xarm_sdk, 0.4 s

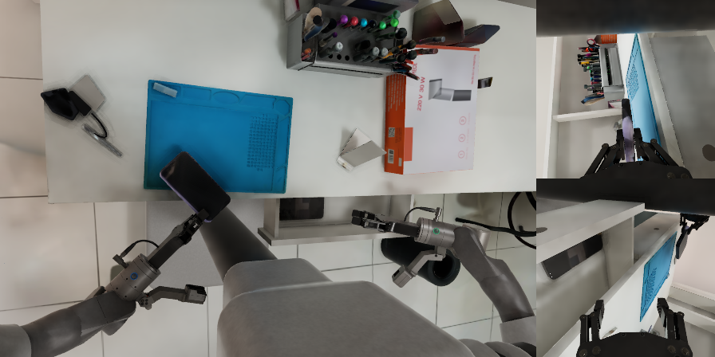R 118 -254 190, 13 84 -53, -1 53 85, 68. L 133 113 185, 68 -72 -13, -12 6 -99, 12. Camera 294 207 892, -11 -31 -94, 5 -95 31
right.set_servo_cartesian([118.3, -254.3, 190.3, 121.8, 4.6, 174.1])
right.set_gripper_position(804)
left.set_servo_cartesian([132.9, 113.1, 184.7, -97.2, -2.4, -136.2])
left.set_gripper_position(140)

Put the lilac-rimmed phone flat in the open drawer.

right.set_servo_cartesian([174.3, -173.1, 243.7, 104.6, 1.7, 173.4])
right.set_gripper_position(590)
left.set_servo_cartesian([179.5, 46.9, 227.6, -90.0, -3.8, -159.8])
left.set_gripper_position(0)
